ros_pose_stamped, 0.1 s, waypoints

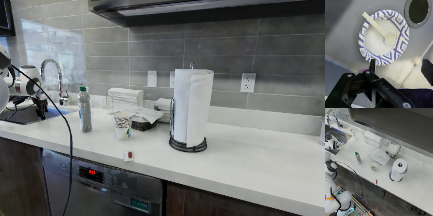R 486 741 4, 26 32 -91, 57 71 42, 72. Camera 12 -460 312, 84 50 -22, 52 -85 3
pose: {position: {x: 0.4860, y: 0.7409, z: 0.0037}, orientation: {x: 0.323, y: 0.922, z: 0.201, w: 0.072}}
gripper: {position: 0.0724}

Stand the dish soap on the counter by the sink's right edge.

pose: {position: {x: 0.4858, y: 0.6826, z: 0.0754}, orientation: {x: 0.314, y: 0.935, z: 0.152, w: 0.060}}
gripper: {position: 0.0716}
